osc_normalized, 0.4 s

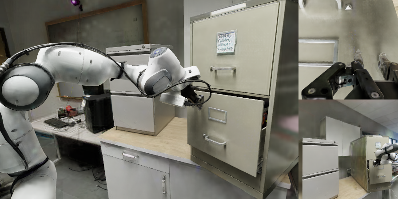R 597 -310 359, 63 -21 -74, 34 94 2, 35. Camera -171 -562 602, 80 54 -24, 55 -83 -6

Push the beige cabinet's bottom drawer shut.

[0.091, -0.034, -0.006, 0.001, 0.005, 0.005, 0.19]
